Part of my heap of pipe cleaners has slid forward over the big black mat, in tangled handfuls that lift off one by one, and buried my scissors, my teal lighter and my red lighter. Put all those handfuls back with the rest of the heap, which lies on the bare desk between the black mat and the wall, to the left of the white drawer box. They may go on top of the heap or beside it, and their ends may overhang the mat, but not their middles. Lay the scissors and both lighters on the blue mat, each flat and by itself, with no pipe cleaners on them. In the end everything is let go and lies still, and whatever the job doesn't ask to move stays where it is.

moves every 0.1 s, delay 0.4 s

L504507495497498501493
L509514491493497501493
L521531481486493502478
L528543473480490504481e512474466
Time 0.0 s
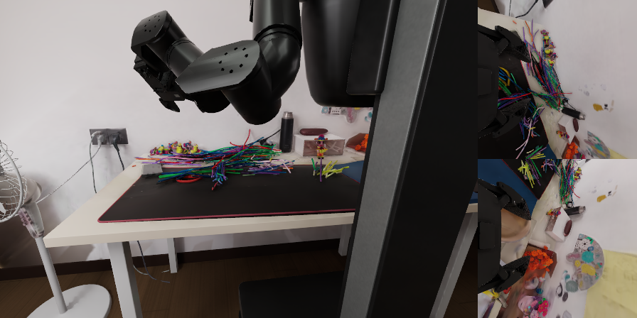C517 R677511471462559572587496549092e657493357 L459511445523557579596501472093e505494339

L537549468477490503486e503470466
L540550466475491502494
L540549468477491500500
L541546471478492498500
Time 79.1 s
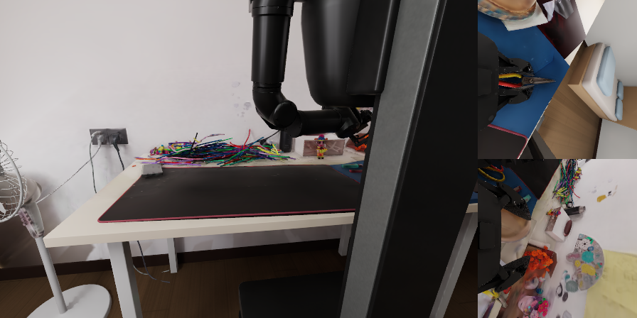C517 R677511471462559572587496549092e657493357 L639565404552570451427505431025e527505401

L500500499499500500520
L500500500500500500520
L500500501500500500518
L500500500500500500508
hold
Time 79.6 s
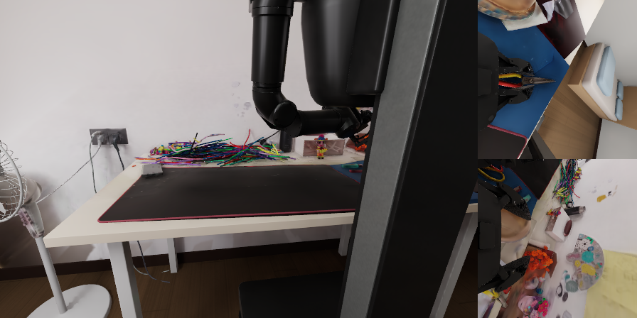C517 R677511471462559572587496549092e657493357 L639565403552570450427505432025e527505401

hold
hold
hold
L500491500
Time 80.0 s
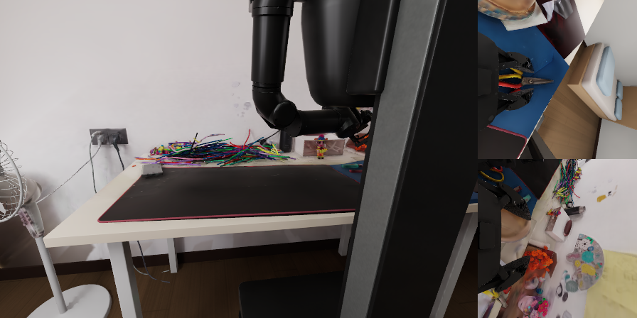C517 R677511471462559572587496549092e657493357 L639565404552570450427505432043e527505401

L500481500
L491466507
L481456514
L465468530
L454484539e460494519
L445495546e455491520
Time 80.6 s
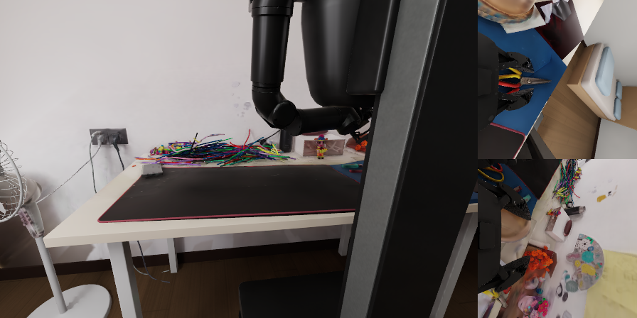C517 R677511471462559572587496549092e657493357 L638558403551570449427504432043e525505402

L445494547
L447494544
L448495542
L461496532
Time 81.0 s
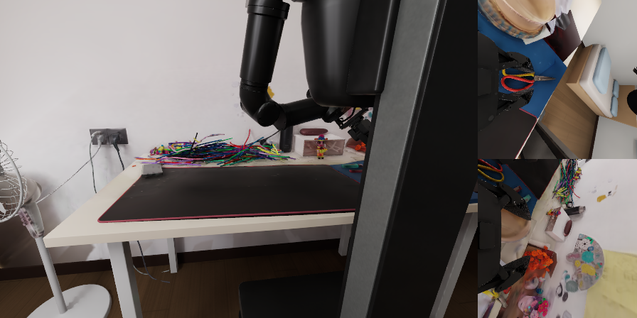C517 R677511471462559572587496549092e657493357 L622549416551569449427505432043e513503407

L473498523
L488498510e489493507
L495500504e493495506
hold
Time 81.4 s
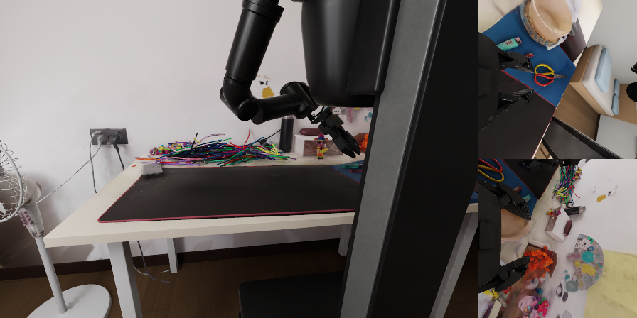C517 R677511471462559572587496549092e657493357 L605547430552569450427505432043e502500411

hold
hold
hold
hold
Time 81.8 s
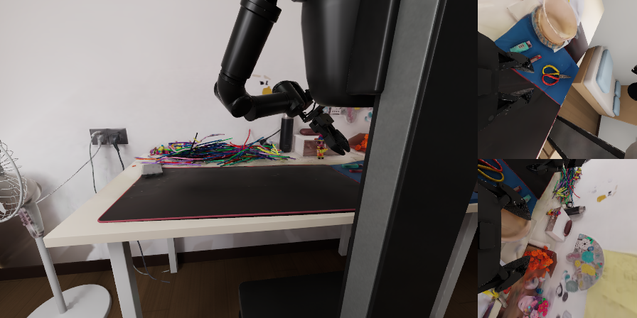C517 R677511471462559572587496549092e657493357 L600547434552570450427505431043e497498414

hold
hold
hold
hold
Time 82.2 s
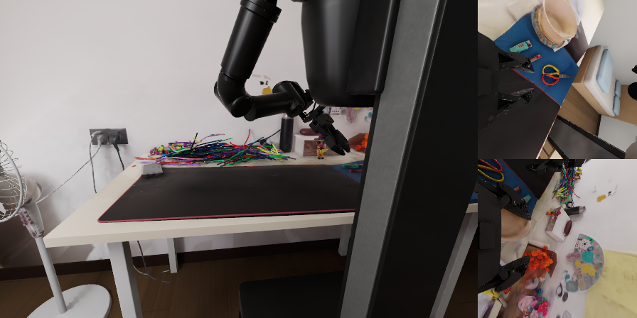C517 R677511471462559572587496549092e657493357 L600547434552570450427505432043e497498414

hold
hold
hold
hold
